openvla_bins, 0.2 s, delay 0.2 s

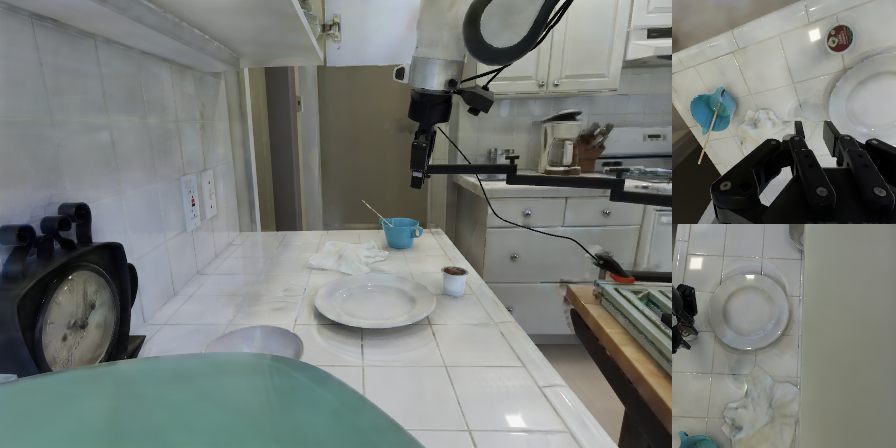R 159 -86 743, -6 89 45, -34 41 -85, 28. Camera 322, -3 -97 -25

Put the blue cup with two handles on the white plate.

128 128 133 130 129 127 81
